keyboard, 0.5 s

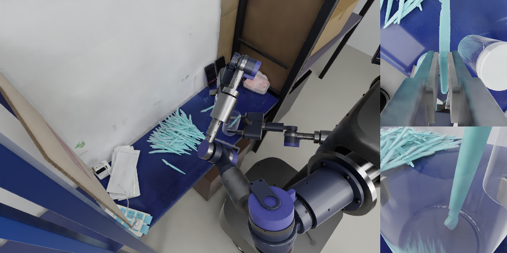R 224 1100 712, -93 28 26, 27 0 96, 84. L 136 912 715, -8 99 13, 1 -13 99, 7. Camera 1160, 0 84 54, 100 0 0

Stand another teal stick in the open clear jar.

R> x4 L> d73 r50 w1 k3 q24 l29 x7
